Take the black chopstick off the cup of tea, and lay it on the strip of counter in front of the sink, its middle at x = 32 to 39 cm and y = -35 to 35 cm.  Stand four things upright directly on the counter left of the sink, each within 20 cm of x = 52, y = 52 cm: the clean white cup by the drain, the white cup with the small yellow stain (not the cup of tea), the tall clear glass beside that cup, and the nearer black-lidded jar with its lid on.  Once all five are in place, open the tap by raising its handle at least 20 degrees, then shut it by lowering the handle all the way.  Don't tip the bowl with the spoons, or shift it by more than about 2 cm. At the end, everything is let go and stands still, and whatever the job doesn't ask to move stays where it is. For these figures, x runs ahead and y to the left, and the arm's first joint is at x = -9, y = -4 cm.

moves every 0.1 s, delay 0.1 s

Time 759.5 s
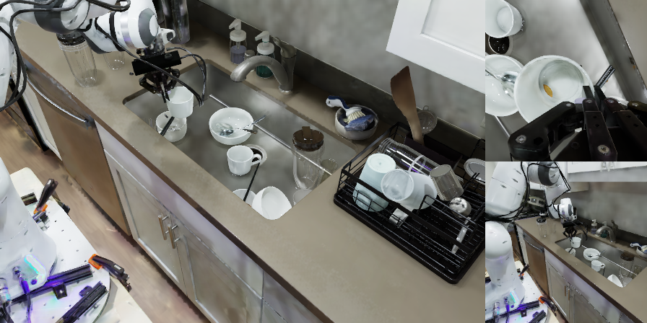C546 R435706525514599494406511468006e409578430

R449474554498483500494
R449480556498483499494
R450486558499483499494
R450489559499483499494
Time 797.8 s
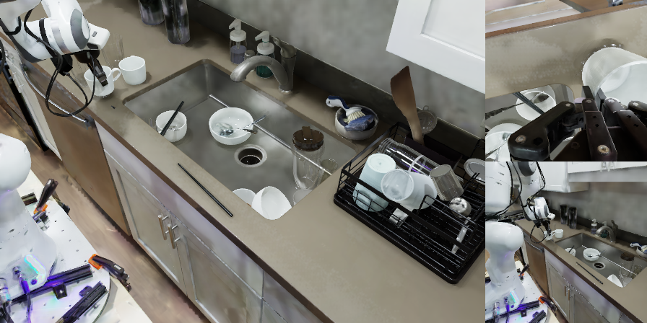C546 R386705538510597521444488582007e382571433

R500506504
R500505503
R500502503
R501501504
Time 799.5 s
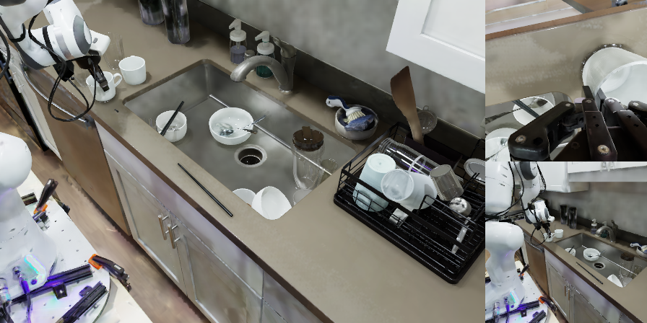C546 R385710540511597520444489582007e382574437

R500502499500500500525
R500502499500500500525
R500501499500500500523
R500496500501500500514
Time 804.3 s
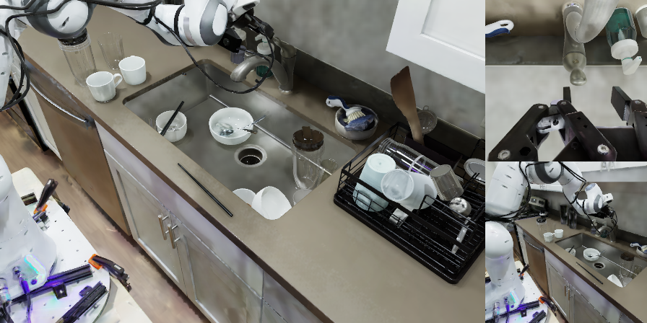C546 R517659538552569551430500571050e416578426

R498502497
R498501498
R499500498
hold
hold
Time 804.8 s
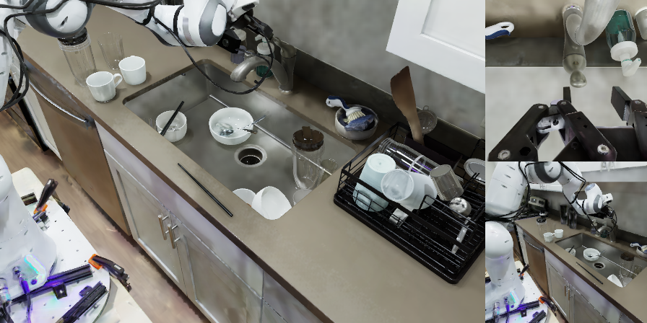C546 R516660538552569551430500571050e416578425

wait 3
R507506504
R514512507
R521519512
R527525519
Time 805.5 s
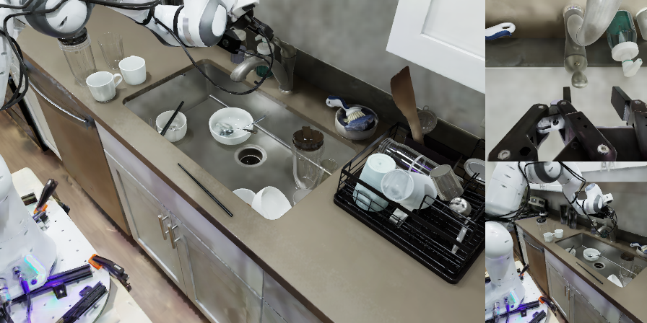C546 R517661537552569550430501571050e417579426

R527526523
R525525525
R521520523
R519515521
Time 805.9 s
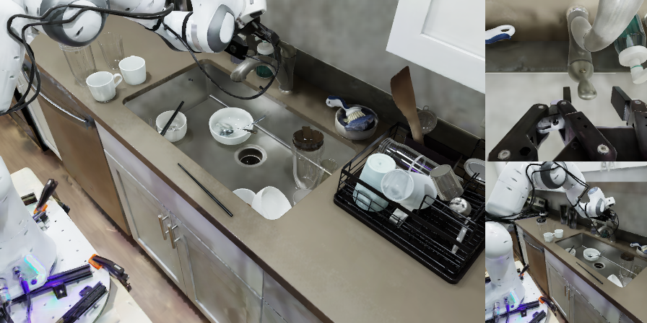C546 R522667540552570550430501571050e420585429

R515510517500500500495
R512506514500500500495
R510504511500500500491
R508504509500500500494
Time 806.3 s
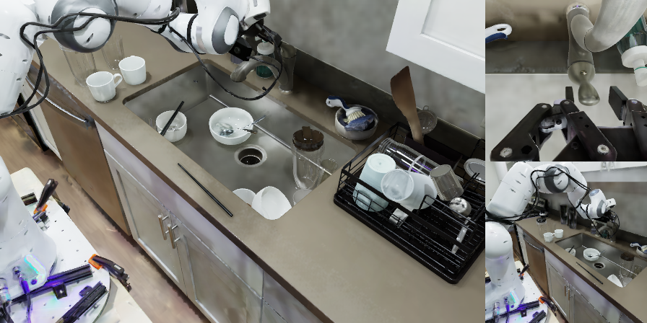C546 R524669543552570550430501572043e422588431

R508505508500500500490
R507504508501500499494
R505502507501500499491
R503500504501500499495
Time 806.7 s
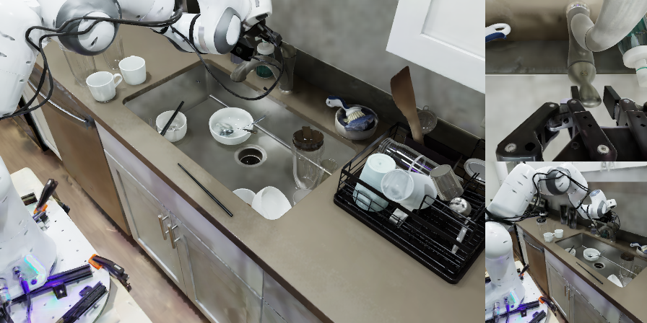C546 R525670544551570550430501572032e423590431

R501498503501500499492
R500497501500500500495
R499497500500500500474
R499497500500500500474
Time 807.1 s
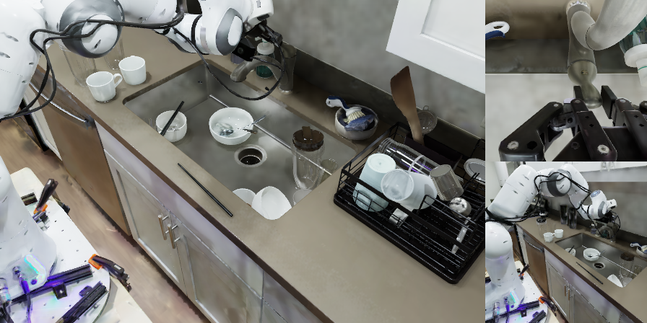C546 R526670545552570550430501572027e424591432

R499497500500500500474
R499497500
R499497500
R499497500
R499497500
R499497500
R499497500
R499497500
R499497500
R499497500
R499497500
R503493504
R508488509
R513485514
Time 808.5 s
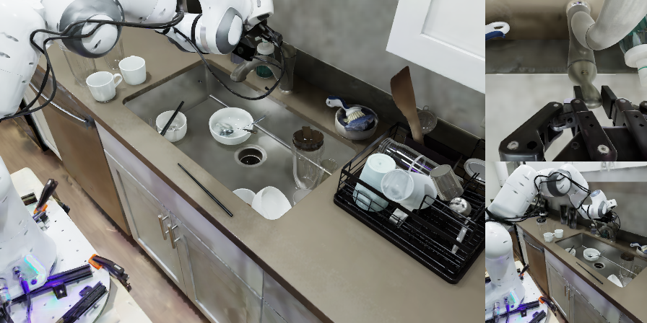C546 R526670545551571549430501572027e424592432

R517483517
R519482519503499498490
R518484518504499497490
R518486518504499497490
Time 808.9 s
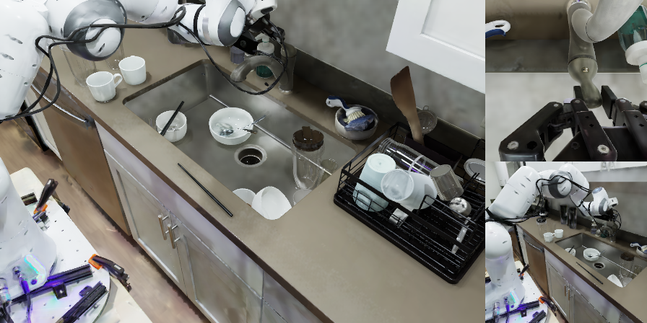C546 R528668547550573547431501572027e425593432

R517488517504499497490
R517489517504499497490
R517490517504499497490
R517491517504499497490
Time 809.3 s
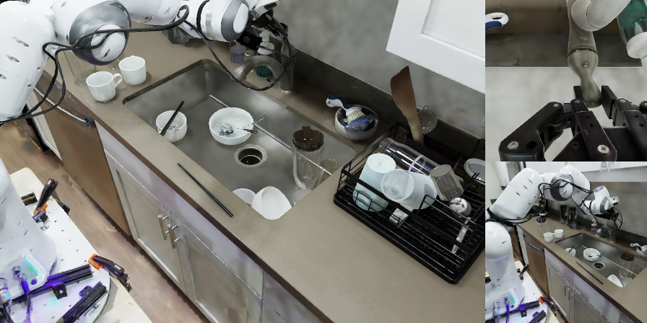C546 R530666549550573548430501572027e426596433

R517492516504499497490
R515494514504499497490
R513495512504499497490
R511496510503500497490
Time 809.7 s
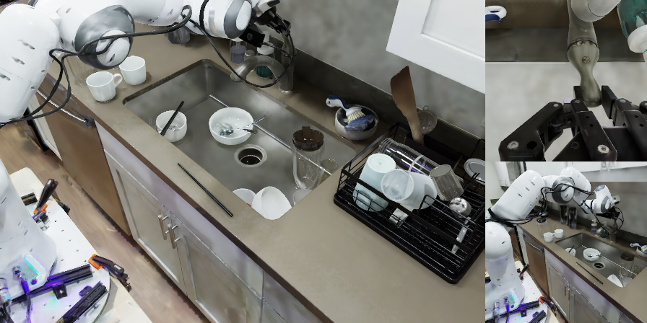C546 R532665551550572548430501571027e427598434

R510497509503500497490
R509497508503500497490
R509497508503500497490
R508497507503500497490
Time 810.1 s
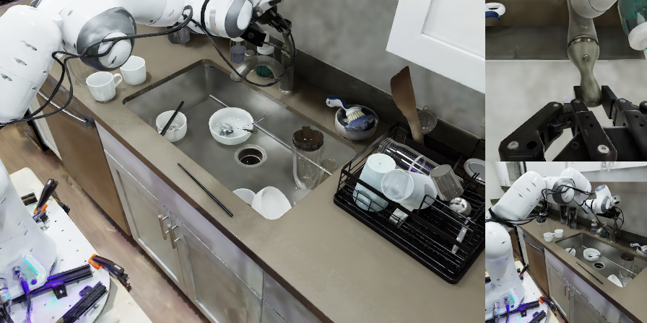C546 R533665552550572548430500572027e428599434

R507498506503500497490
R506498505502500497490
R506498505502500497490
R506498505502500497490
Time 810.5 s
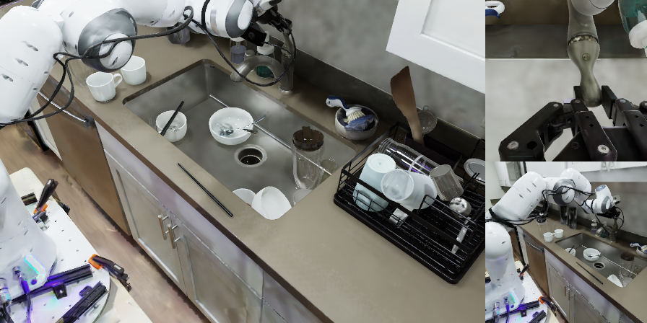C546 R533665552550572549430500572027e428600434

R505498505502500497490
R505499504502500497490
R504499504502500498490
R504499504502499498490
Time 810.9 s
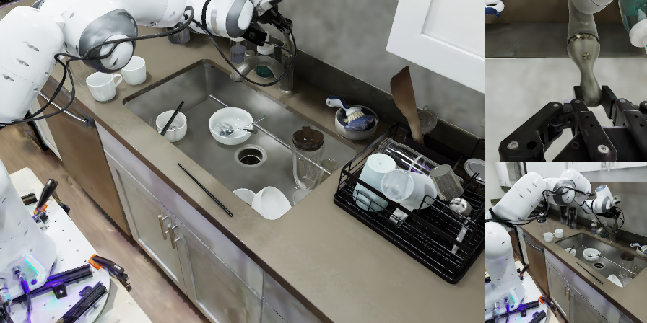C546 R533665552550571549430500572027e428600434

R504499503502499498490
R503499503
R503499503
R503499502
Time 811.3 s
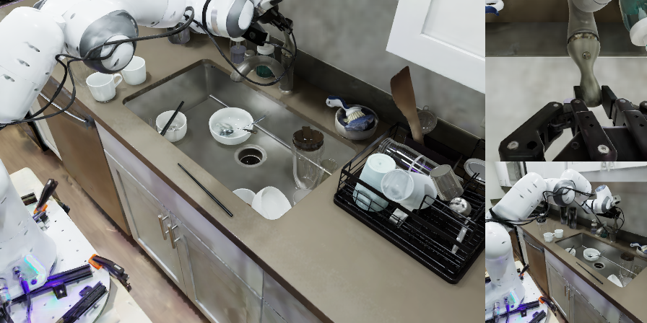C546 R534664553551571549430500572027e428600435

R502499502
R502500502
R493503493
R484506484
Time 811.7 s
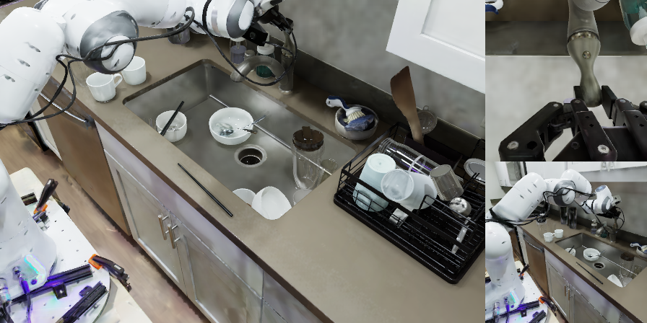C546 R534664553551570550430500571027e428600435

R476513477
R469519470
R468520469497501502490
R466524467495502503490
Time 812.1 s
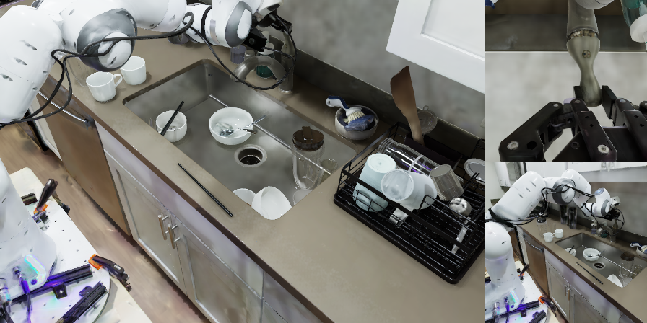C546 R533665552553565554429500570027e427598434

R465528466494502505490
R465530467494502505490
R466530468494502506490
R468531469494502506490
